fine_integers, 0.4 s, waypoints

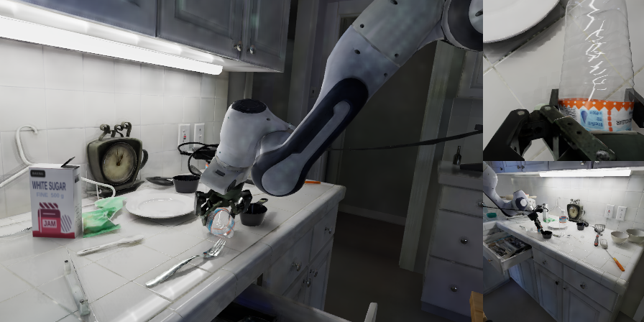R 715 39 26, 37 -26 -89, -59 -81 -1, 66. Camera 254 670 341, 53 -83 -19, -84 -54 7
71526,3895,2605,27892,-9150,6691,6618

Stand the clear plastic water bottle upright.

71206,4092,7504,28928,-13375,4218,2592
